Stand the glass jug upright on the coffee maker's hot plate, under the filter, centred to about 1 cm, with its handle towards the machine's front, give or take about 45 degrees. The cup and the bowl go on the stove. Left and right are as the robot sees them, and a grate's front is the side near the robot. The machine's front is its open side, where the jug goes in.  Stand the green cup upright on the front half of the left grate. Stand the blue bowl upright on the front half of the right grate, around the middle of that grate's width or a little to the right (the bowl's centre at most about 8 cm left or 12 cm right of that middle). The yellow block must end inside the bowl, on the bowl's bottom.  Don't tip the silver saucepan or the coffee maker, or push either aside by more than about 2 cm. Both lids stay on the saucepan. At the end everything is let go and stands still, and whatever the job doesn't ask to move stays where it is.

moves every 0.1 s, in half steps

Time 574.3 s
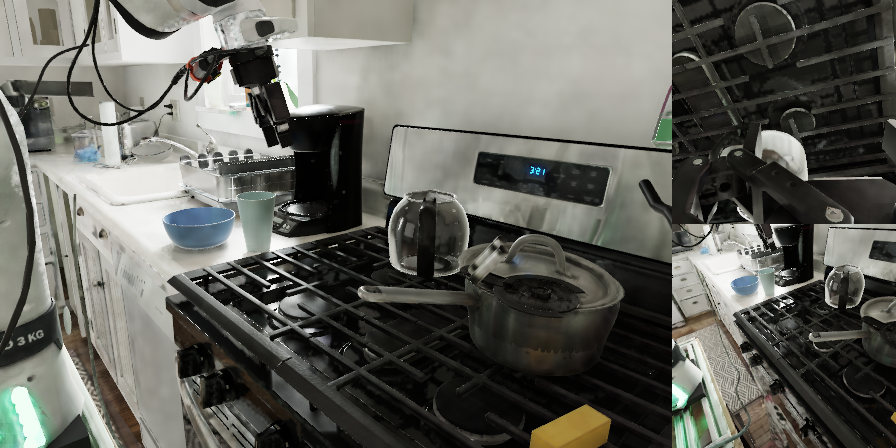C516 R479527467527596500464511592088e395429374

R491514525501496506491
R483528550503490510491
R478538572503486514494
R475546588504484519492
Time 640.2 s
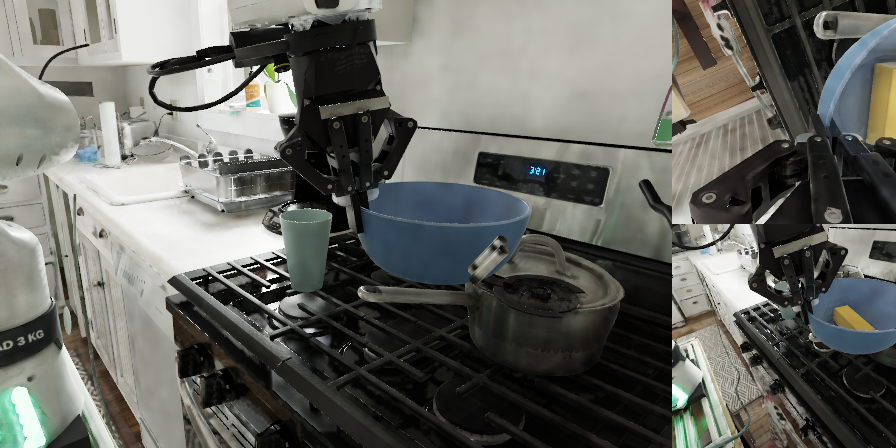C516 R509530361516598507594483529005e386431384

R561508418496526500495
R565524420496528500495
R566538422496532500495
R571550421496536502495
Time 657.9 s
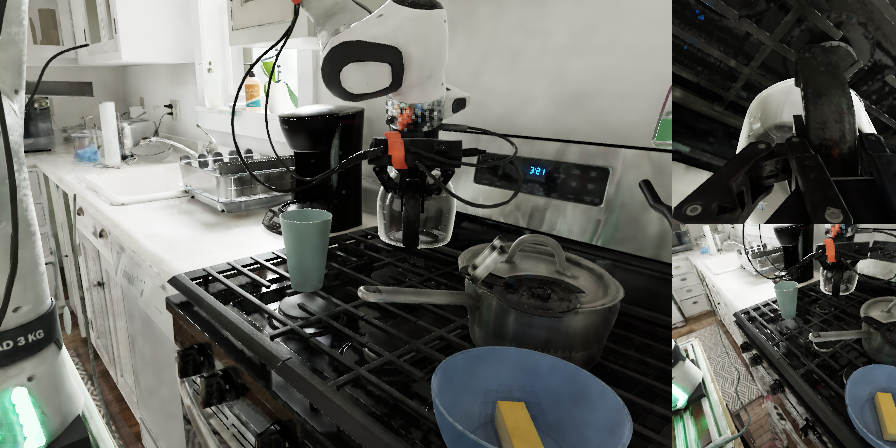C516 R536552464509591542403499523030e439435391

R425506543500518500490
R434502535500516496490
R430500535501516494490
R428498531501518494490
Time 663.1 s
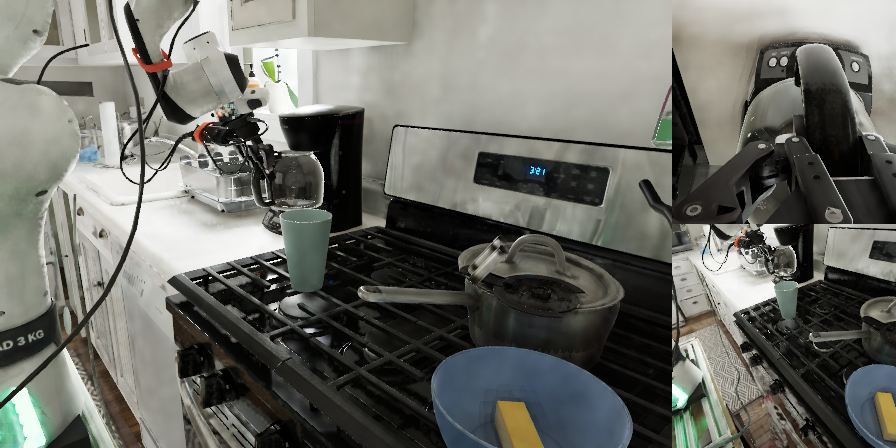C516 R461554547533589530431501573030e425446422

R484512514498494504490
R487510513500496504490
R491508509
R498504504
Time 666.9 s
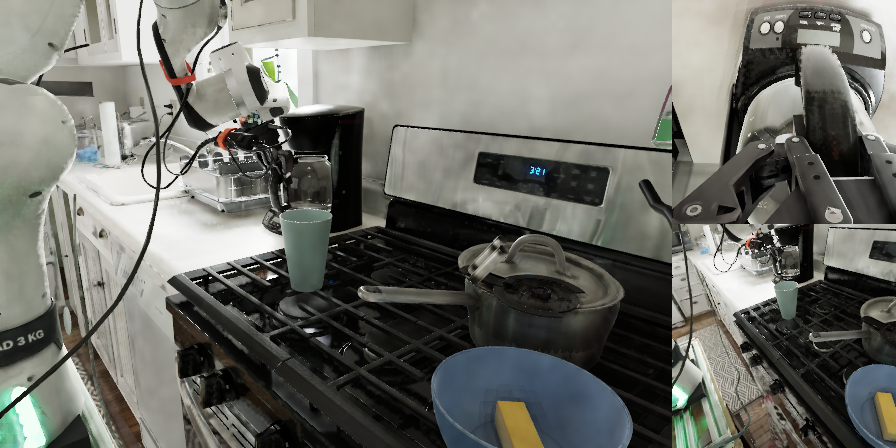C516 R470559557531590531430500571030e431455430

R500506500
R500506498
R500506498
R498506498
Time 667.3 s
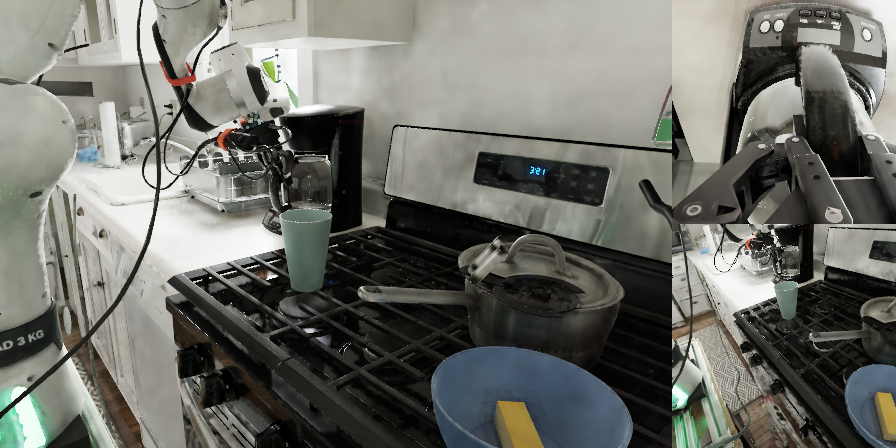C516 R470559557531590531430499571030e431455430

R498506498498500500524
R498506498498500500524
R498506498498500500524
R498502498500500500515
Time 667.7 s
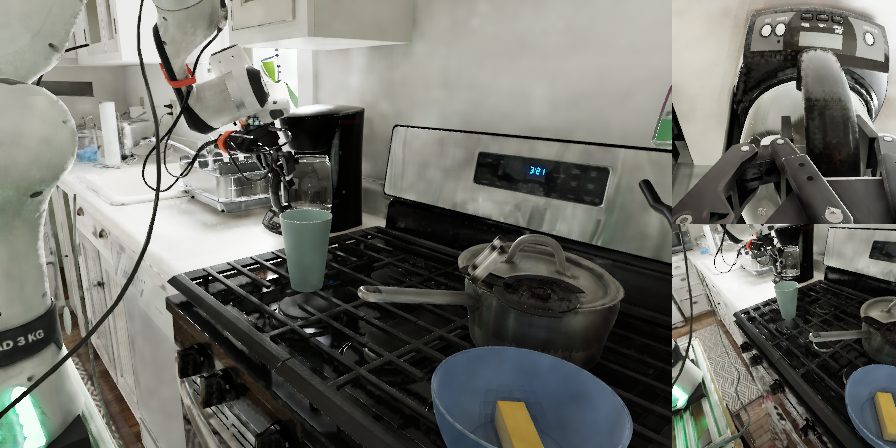C516 R470561557531590530430500571050e431455431

R500496500500500500506
R500492500
R500492500
R498494498
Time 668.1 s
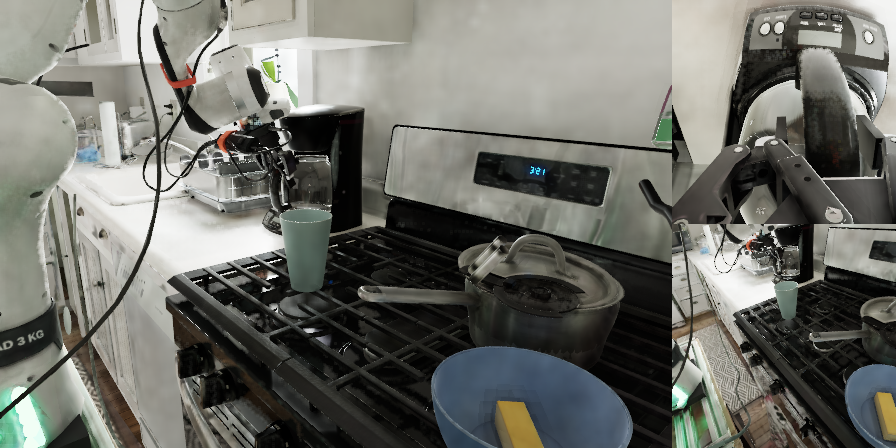C516 R470560557531590531430500571053e431455431

R498496498
R498498496
R498498496
R498498496
R486464484
R473430471
R457406453
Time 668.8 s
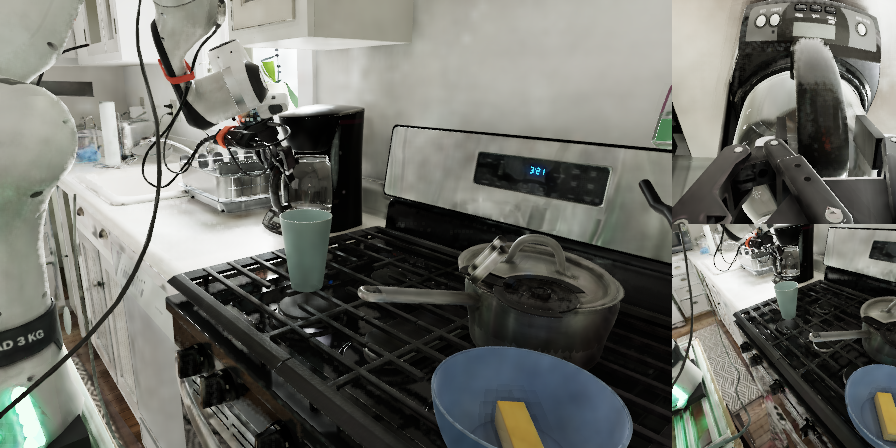C516 R469557558532589532430499571053e430454430

R443394432
R430400414
R424408402494502503500
R442442418494502503500
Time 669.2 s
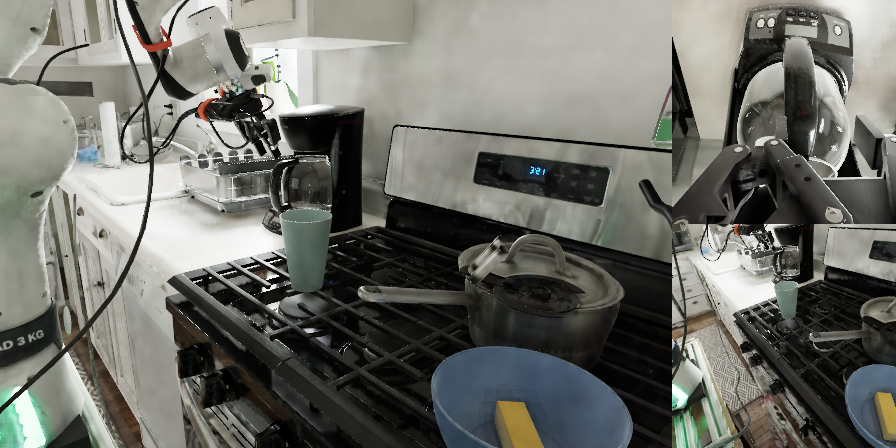C516 R461540551532589533429499571053e425444420

R462472436494502503500
R482496456496502504500
R491510471496502504500
R494512479496502504500
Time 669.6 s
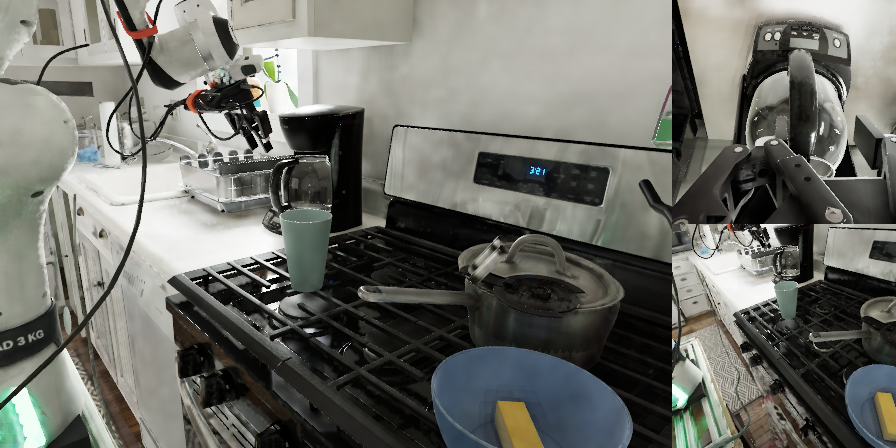C516 R458537546532589532429501570053e423440415

R496510483
R497504488
R499498490
R499496494
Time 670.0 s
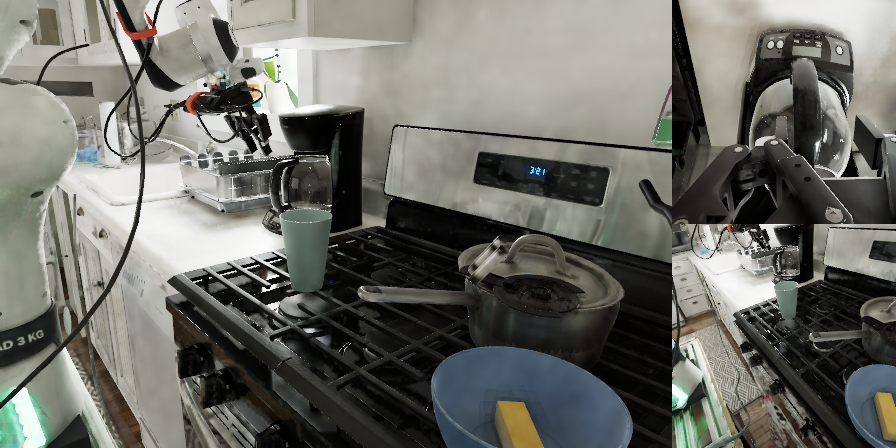C516 R457538545532590531430500571053e423440414

R498496496
hold
hold
hold
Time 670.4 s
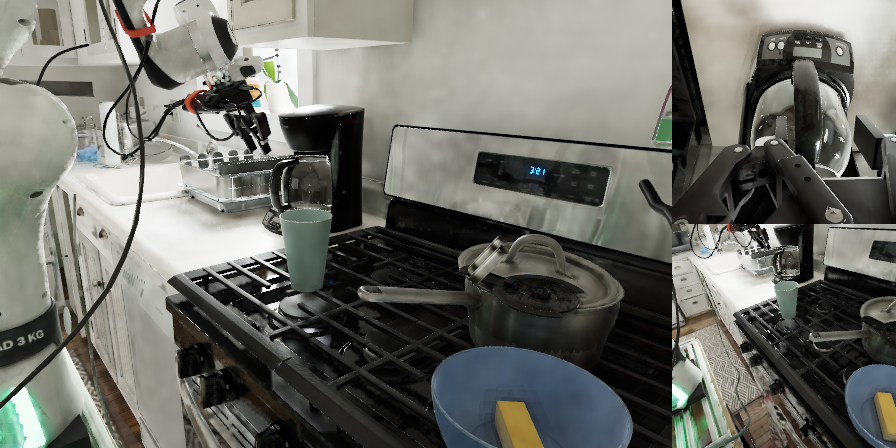C516 R457538544531590530430500571053e422439414

hold
hold
hold
hold
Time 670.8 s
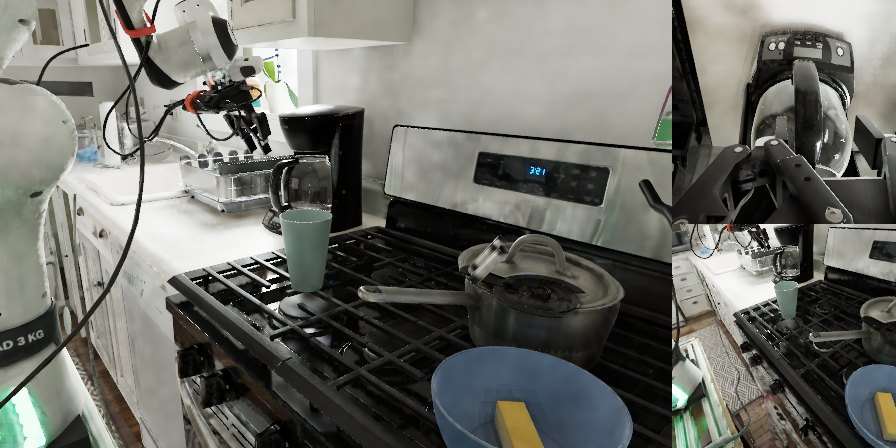C516 R457538544531590530430500571053e422439414

hold
hold
hold
hold
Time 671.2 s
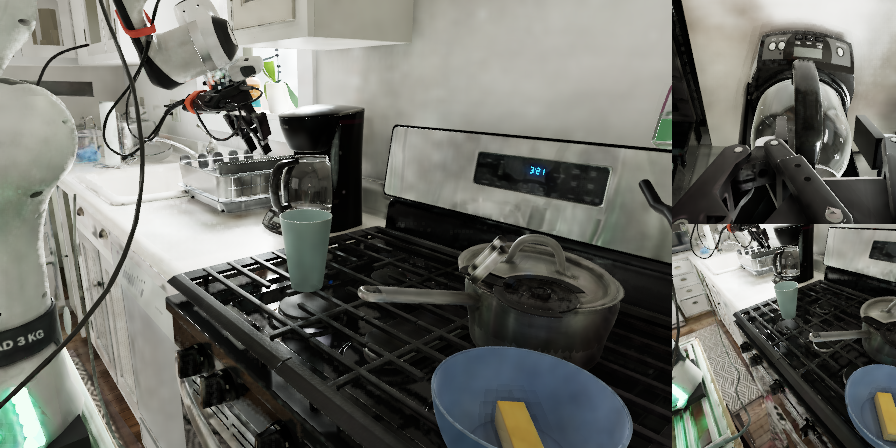C516 R457538544531590530430501571053e422439414

hold
hold
hold
hold
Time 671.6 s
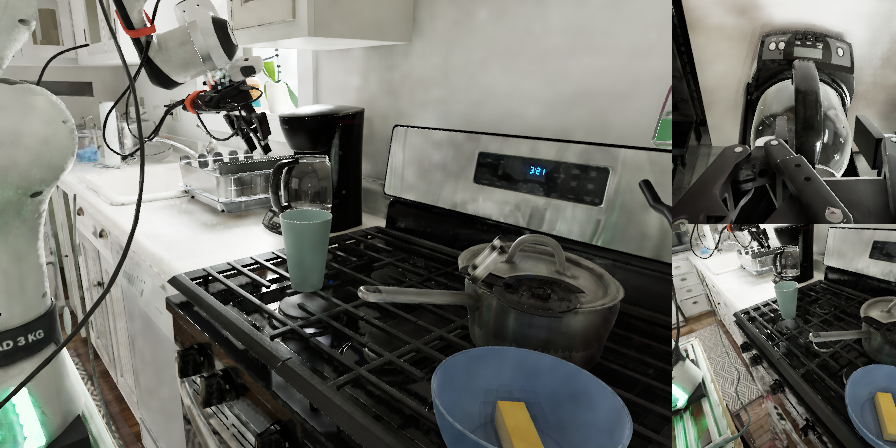C516 R457538544531590530430501571053e422439414

done
